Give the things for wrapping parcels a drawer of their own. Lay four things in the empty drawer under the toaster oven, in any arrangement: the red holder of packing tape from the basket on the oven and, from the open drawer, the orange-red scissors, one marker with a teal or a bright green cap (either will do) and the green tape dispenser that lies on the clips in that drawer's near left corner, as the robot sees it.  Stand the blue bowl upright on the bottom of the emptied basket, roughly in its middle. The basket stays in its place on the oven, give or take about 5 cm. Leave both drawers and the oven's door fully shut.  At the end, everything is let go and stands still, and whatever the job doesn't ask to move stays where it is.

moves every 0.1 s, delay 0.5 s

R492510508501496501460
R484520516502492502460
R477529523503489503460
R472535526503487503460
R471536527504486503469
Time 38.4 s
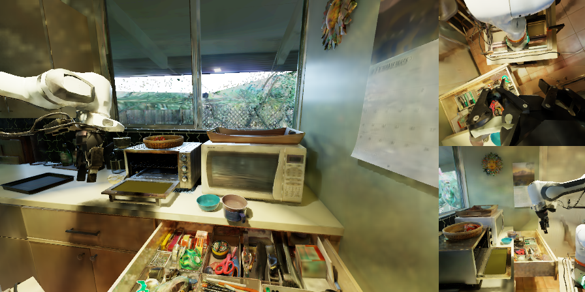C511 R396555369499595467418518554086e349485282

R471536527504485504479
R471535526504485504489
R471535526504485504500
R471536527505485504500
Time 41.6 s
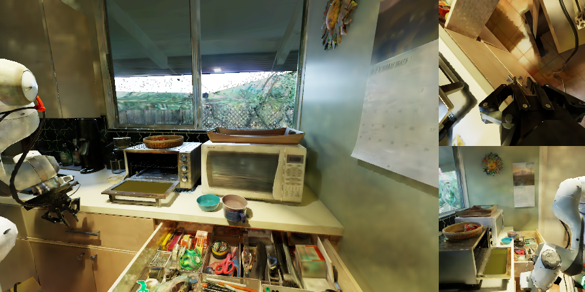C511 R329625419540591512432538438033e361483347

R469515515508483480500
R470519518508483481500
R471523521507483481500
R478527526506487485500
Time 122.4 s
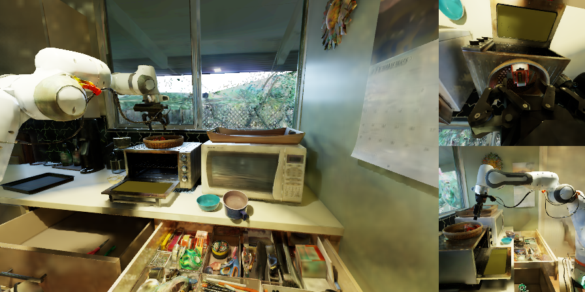C511 R410526492500596529400498505081e386490358

R502498501
R501498500
hold
hold
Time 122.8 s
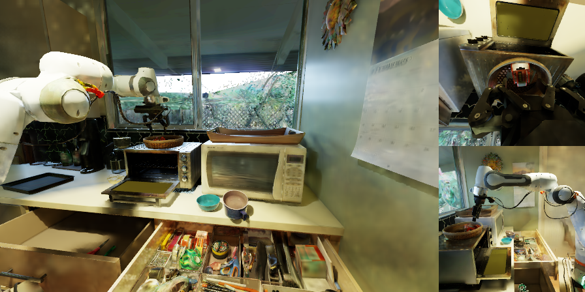C511 R410529494501596528400499506081e386492360

hold
R497507501500495500500
R495514503500490500500
R494523506500485500500
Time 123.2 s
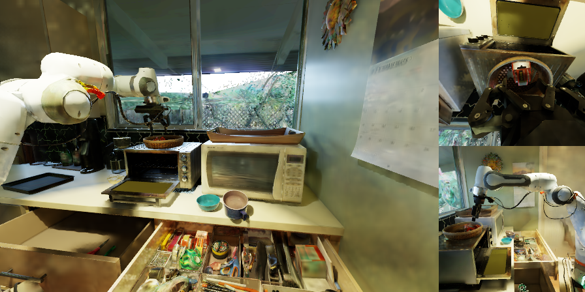C511 R410528495501596529400499506081e386492361

R492530508500483501500
R492533508500486502500
R492532508500489502500
R493529506500493503500
R494526505500495503500
R495522504501496503500
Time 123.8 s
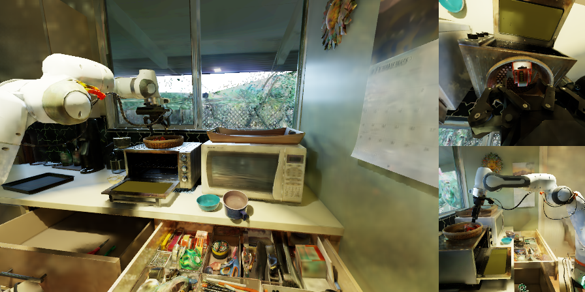C511 R410532496500596529400501497081e386493361

R495520504501497502500
R495513501501497502460
R496508499500497502460
R496503498500497502460
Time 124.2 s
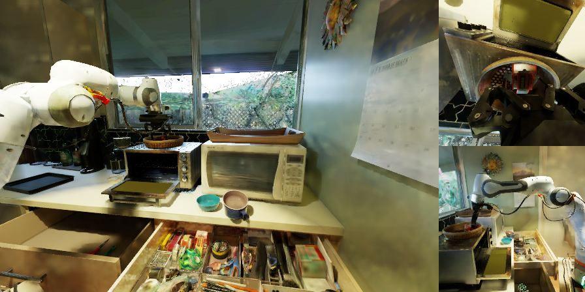C511 R409542499498596528400501491081e387494363

R496501498500497502460
R497501498500497502460
R497502498500497502460
R497502498500498502460
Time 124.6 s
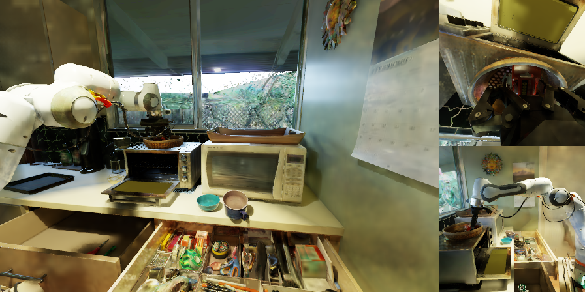C511 R409546500498596528400501490068e387495364

R498502498
R498501498
R499502498
R499502498
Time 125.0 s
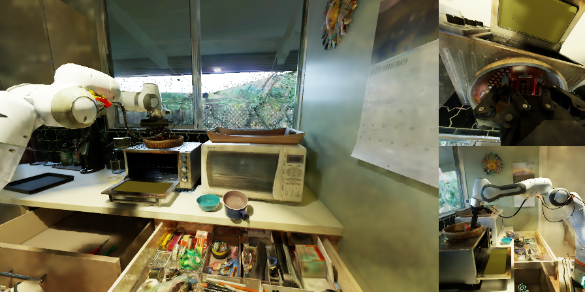C511 R408546501498596528401501489057e387495364

R499489501
R500477505
R500462504
R501449504
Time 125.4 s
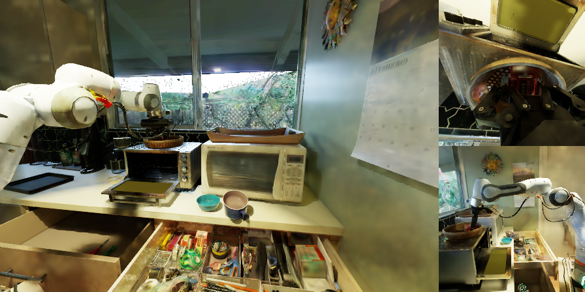C511 R408546500496596529401500488057e388495364

R501451504
R501459505
R502475506
R503488507
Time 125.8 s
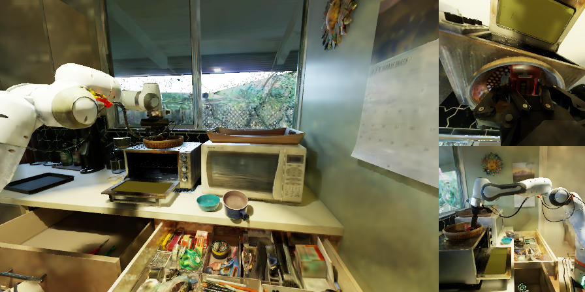C511 R407541500495596528401499487057e388495364

R504495506
R504498505
R504495505
R504490504502502498490
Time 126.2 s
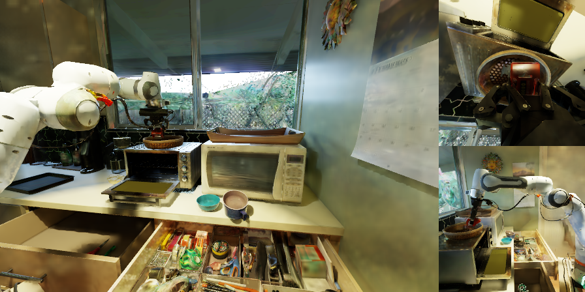C511 R407530499494596529401498487057e388497366

R504487501502502499490
R504488499
R503493498
R501498498
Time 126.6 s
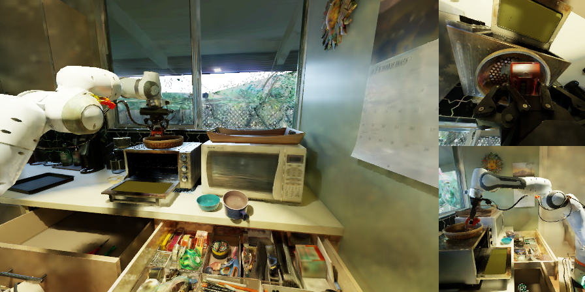C511 R407532501494596527401498486057e388499369

R499502499
R499502499
R499502499
R499502499
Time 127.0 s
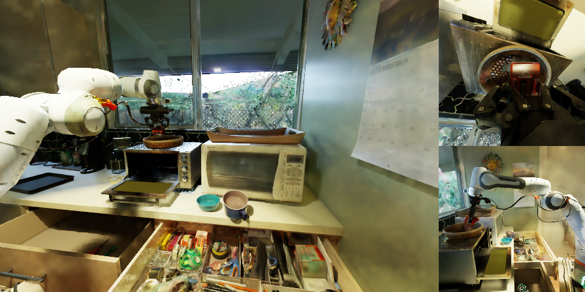C511 R408528501495596529401499488057e388500370

R500502499
R500502499
hold
hold
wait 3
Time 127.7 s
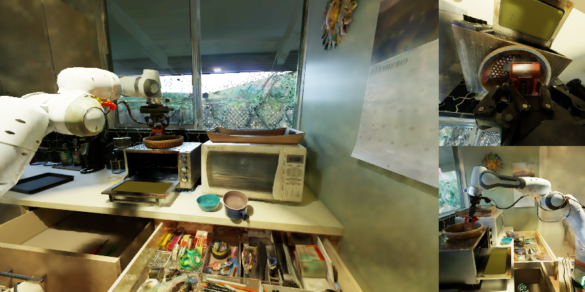C511 R408529501495596529401499488057e388500370

R494498486499501499490
R488497473
R483496461498502498490
R480494452497503498490
R477496447497503499490
R475499446497504499490
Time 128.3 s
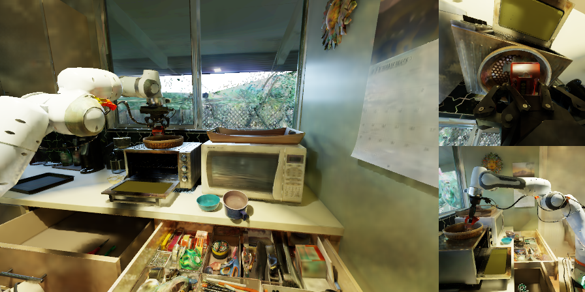C511 R408529501496596528401499488057e388499368

R473503447497504499490
R472506449497504499490
R470510452498503499490
R469512455498503499490
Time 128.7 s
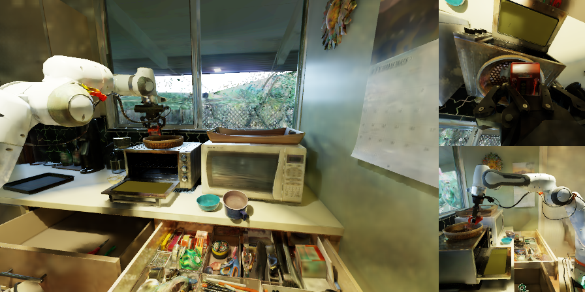C511 R402527490499597524400501490057e384490358

R466514458498503499490
R464516461498503499490
R463518465499503500490
R462519468499503500490
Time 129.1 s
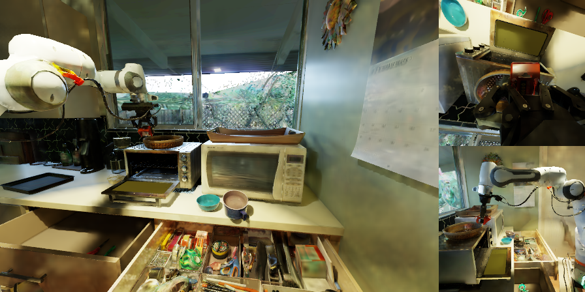C511 R396528478502598520400503493057e379483347

R461521471499503499490
R460522474499503499490
R459523477499503499490
R459524479499503499490
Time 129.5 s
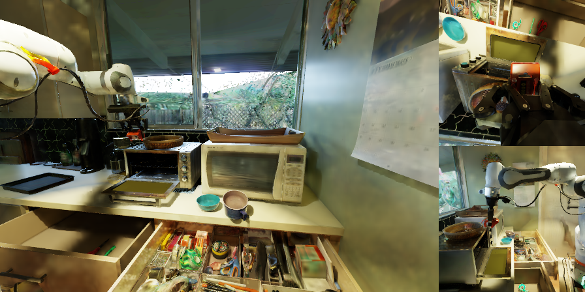C511 R388533466504599516400505496057e373479336

R460524481
R461523482500502499490
R461523482500502498490
R461522481499502498490
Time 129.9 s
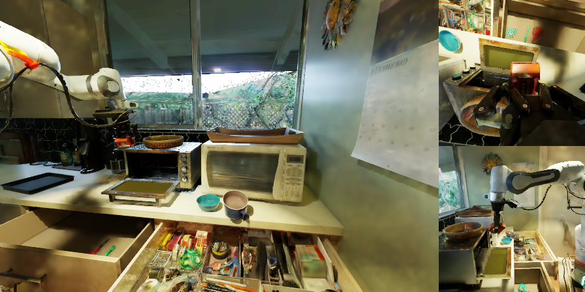C511 R377540457506599511400506500057e369477329

R461522482499502498490
R461522482499502498490
R462522483500502498490
R462522484500502498490
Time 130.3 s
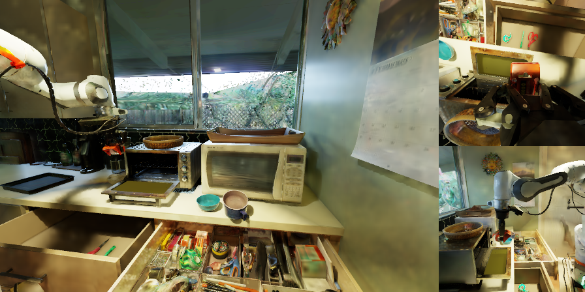C511 R367549450508599508400507502057e365476325

R462521484500502498490
R461521484500502498490
R461521484500502498490
R461521484500502498490
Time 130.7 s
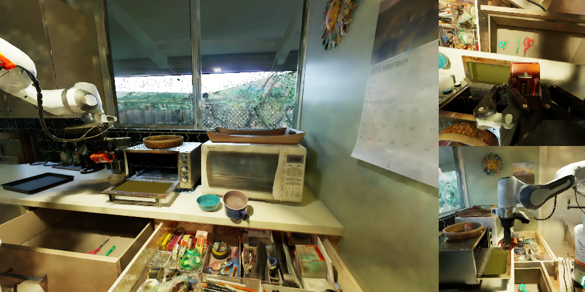C511 R355559443510599503401509505057e363476322

R462522485500502498490
R462523486500501498490
R463524487500501499490
R462526488499501499490
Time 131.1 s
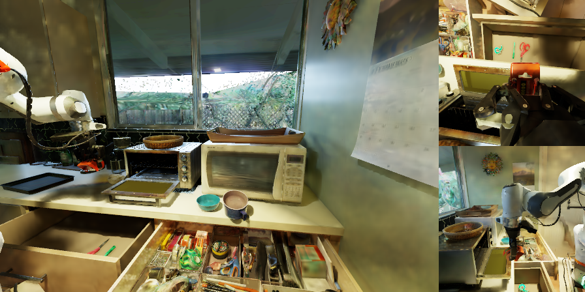C511 R345567436511599500401511508057e361476321

R462528490
R462530491499501500490
R462532492
R463533493500501501490
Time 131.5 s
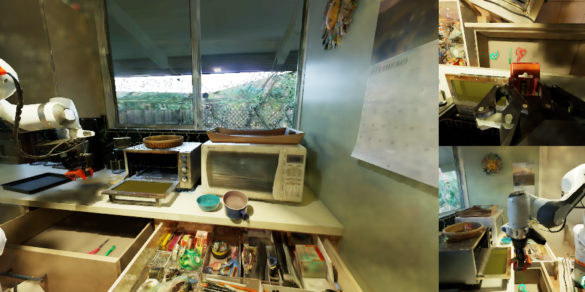C511 R337574430513599497401513511057e360476321

R464535494
R465537495501500502490
R467539496501500503490
R469540497501500504490
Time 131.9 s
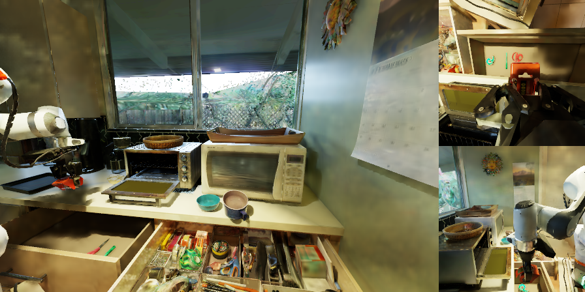C511 R328584425514599494402515513057e360477323

R472542499502500505490
R474543501502499505490
R475544502503499506490
R476545502503499506490
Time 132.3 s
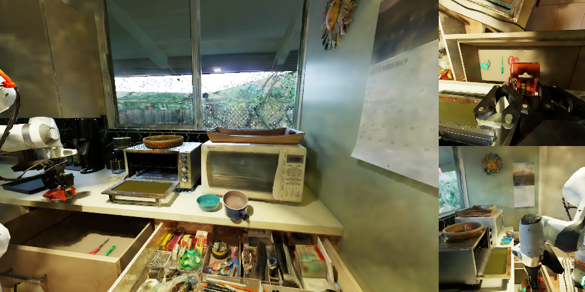C511 R321595420514599494402515514057e360477328

R476546503503499507490
R477546503503499507490
R478546504503499507490
R480547506503500507490
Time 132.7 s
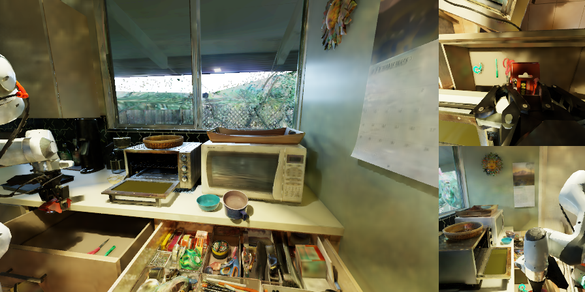C511 R317609418511599495402512515057e361479335

R482547507502500506490
R484548508502500506490
R485548509502500505490
R485549510502500505490
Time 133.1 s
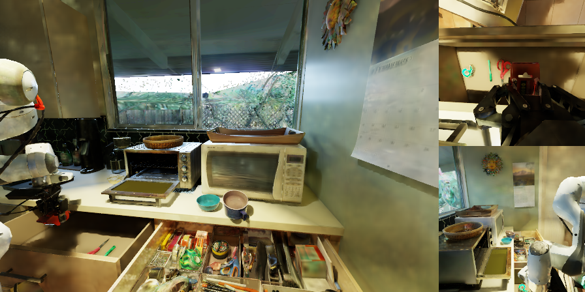C511 R314623417506600497401507515057e363482345

R485549510501500504490
R484549512501500503490
R484535514
R484532515
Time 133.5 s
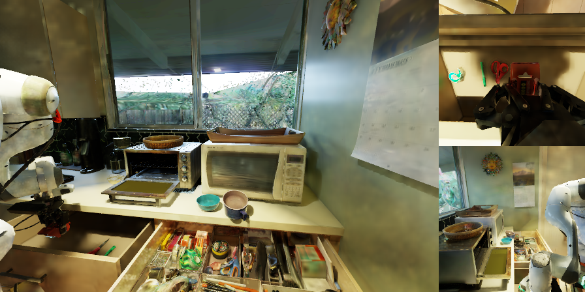C511 R314637416503600499401503515057e365488356

R485529515
R487522515
R487522514
R487520513
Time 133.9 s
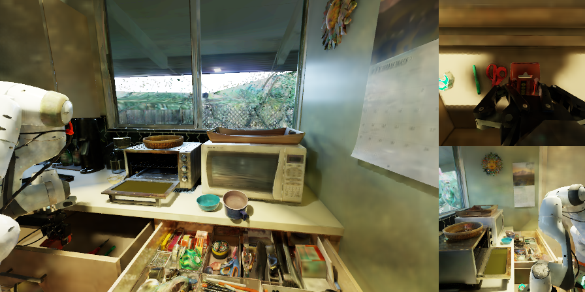C511 R313652415501600498401501515057e364496367

R488519513
R488516513
R488514512
R488513512
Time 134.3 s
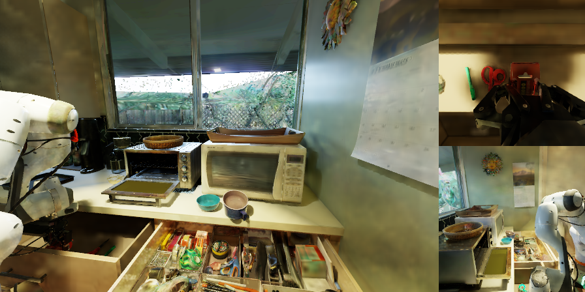C511 R313658416501600498401501515057e362500372

R489512512
R489510512
R489510512
R489510511
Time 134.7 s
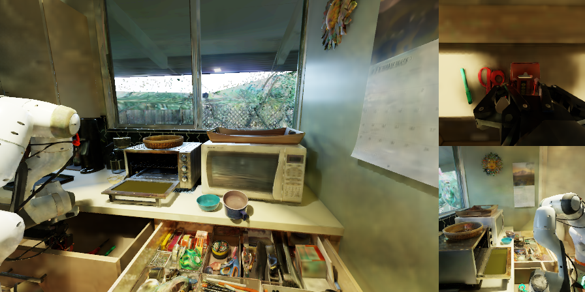C511 R313662416500600498401501515057e360504374

R489510511
R489508511
R489506511
R489504511
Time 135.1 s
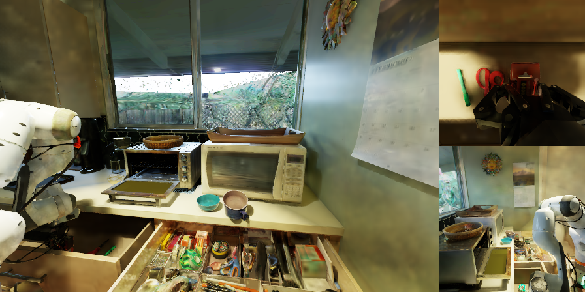C511 R313665417500600498401501515057e359506376

R489503511
R491502509
R494502506
R497501503
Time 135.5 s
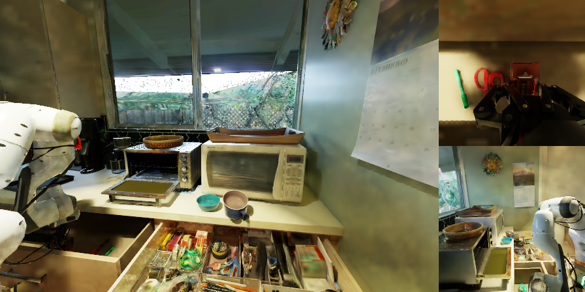C511 R313667417500600498401501515057e359507377

hold
hold
R501499499
R501499499
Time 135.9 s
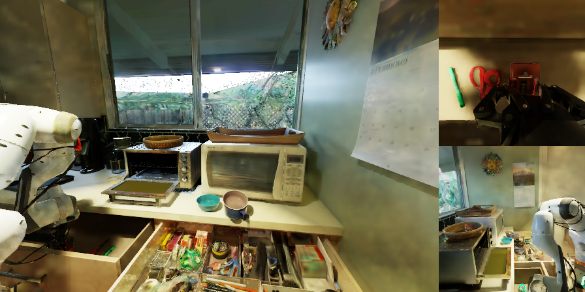C511 R310667419499600500401500515057e358508378

R501499499
R501499499
R501499499
R501499499
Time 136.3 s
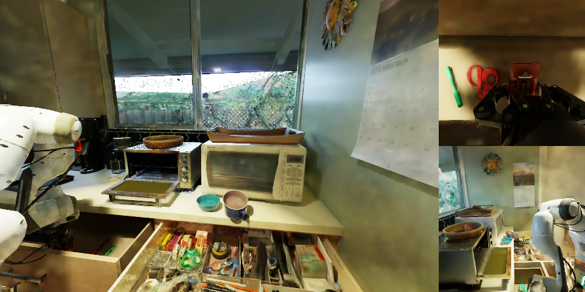C511 R310668419499600500401499515057e358509378

R501499499
R501499499
R501499499
R501499499
R501499499
R501499499
R501499499
hold
hold
hold
R501499500500500500516
R501499500500500500516
R501498500500500500517
R501498500500500500510
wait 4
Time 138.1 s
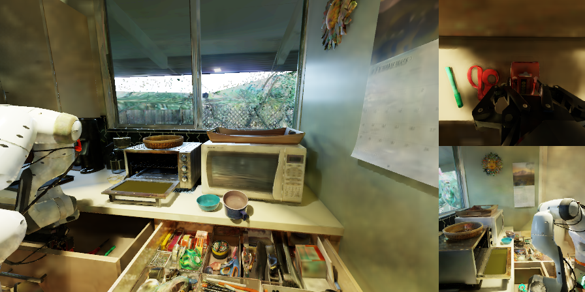C511 R310668419499600500401499515072e358509378

hold
hold
hold
hold
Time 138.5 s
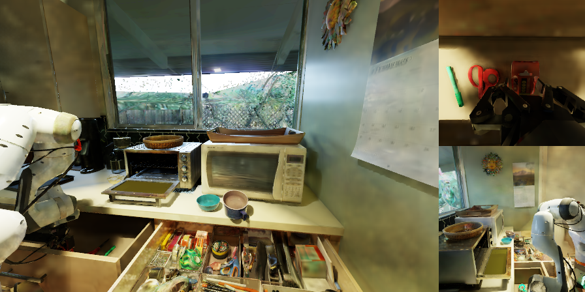C511 R310667419500600500401500515073e358508378

R498490500
R498479500
R499469499
R501463498
R503451496
R504441495
R503430492499499496460
R502422490500499494460
R500422485501499492460
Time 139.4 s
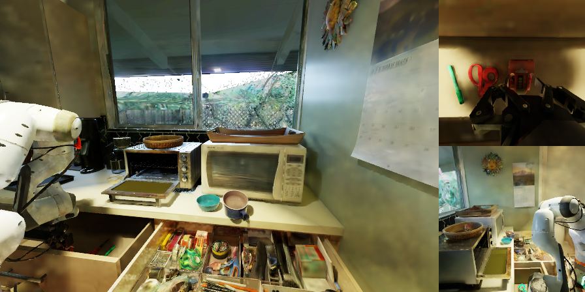C511 R308660420498600501401498515073e361503374

R498425481502499492460
R495439474502499492460
R493451468502499492461
R491466462502499493471
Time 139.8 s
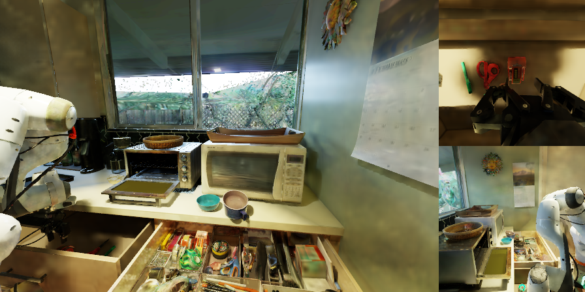C511 R307641420499600501401499516054e363492362

R488476458501499494481
R485485456501500495491
R483490454502501495500
R482493454502501496500
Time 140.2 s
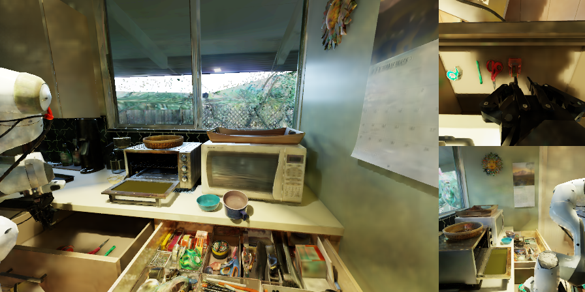C511 R305625414506600503401506515019e361484347

R481494454502501496500
R480495454502501496500
R480496455502501496500
R480505460502502496500
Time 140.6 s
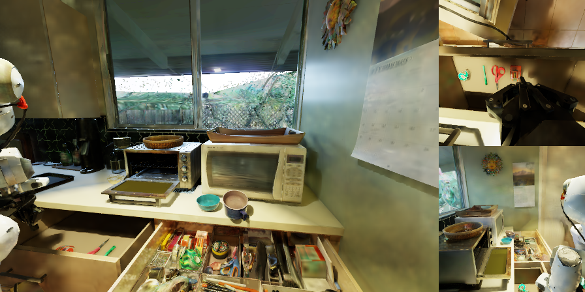C511 R301621401512599505402512513000e358479335

R482515465501502497500
R486527480
R488538491
R488537503499501500500
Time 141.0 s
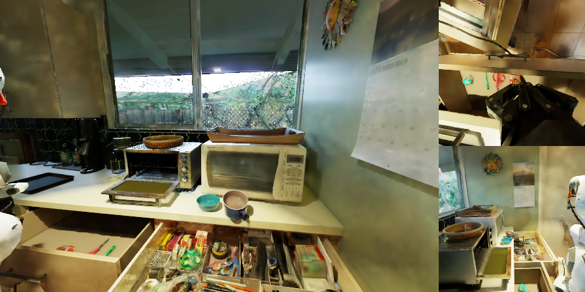C511 R297622387517598507402516513000e356478329

R486534510498500501500
R484523520499500500500
R483513527501499498500
R486506537503499496500
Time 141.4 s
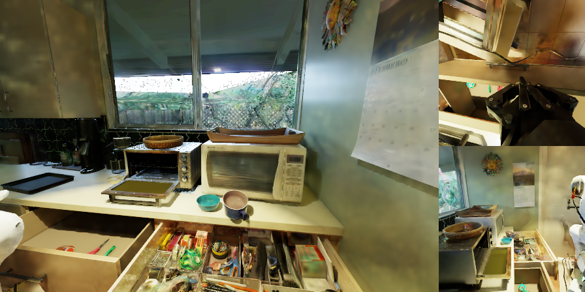C511 R298628381522597511403520514000e355480333

R490501548505498493500
R493499558507498492500
R494498564508498491500
R494498566508498491500
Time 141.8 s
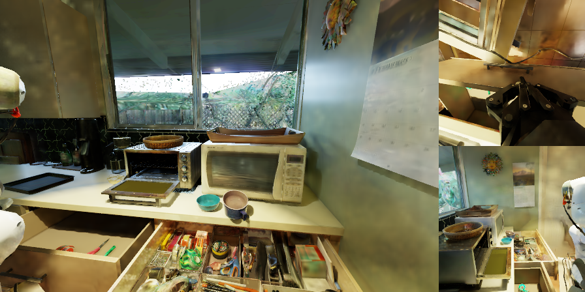C511 R298634384523597511403521513000e354483343

R494498566508498490500
R494498565509497490500
R495500564509497490500
R495501562508497490500
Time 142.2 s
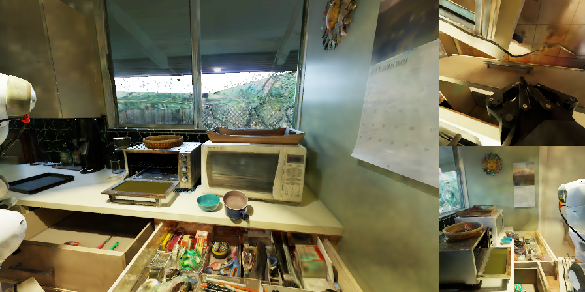C511 R300635395531594517405529511000e353487351

R496501562508498490500
R496502562508497490500
R496502562508497490500
R497502563508497489500
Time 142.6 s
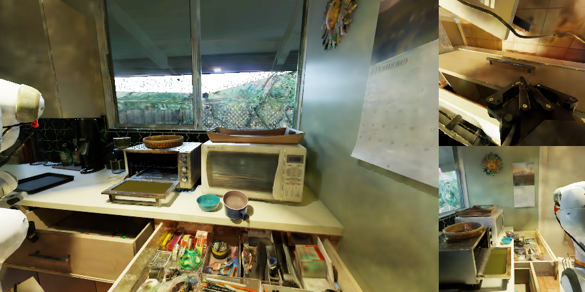C511 R301634409538589524408537510000e351490356

R497502562508497489500
R495502549506497491500
R494502543504497493500
R495503538503497494500
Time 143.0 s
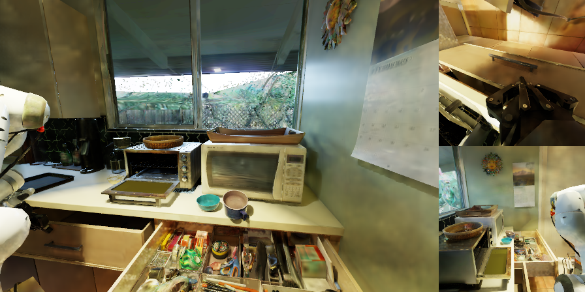C511 R303634423545583531411544511000e348495362

R495503534502498495500
R496504533501498496500
R495504531501498497500
R495504530501498498500
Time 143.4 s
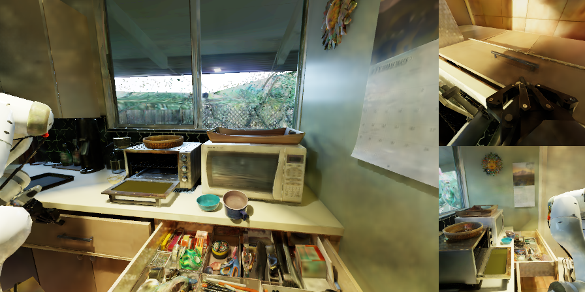C511 R305633436551577538415550513000e346500366

R495504527
R494504522
R495503524
R496503527
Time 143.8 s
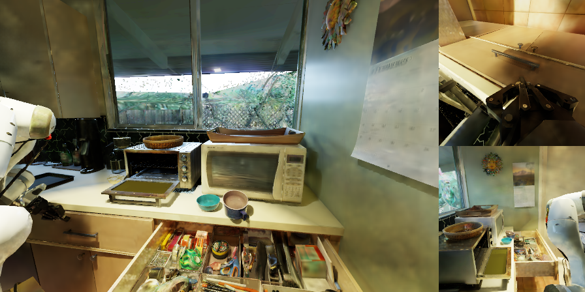C511 R305633442552576539415552513000e345502368

R496503530
R496503532
R496503532
R496503532
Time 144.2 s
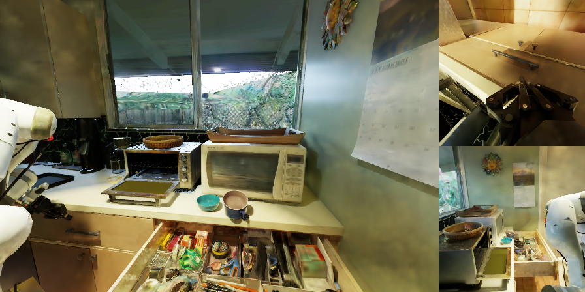C511 R305634443552576539416552513000e345503369

R497502532
R497502532
R497502532
R497502532
R497502532
R497502532
R497497519
R497493506
R497488493
R498484479
R502476470500499497500
R507470463499501496500
R520459470497503493500
R530449481495504490500
R537445493494504488500
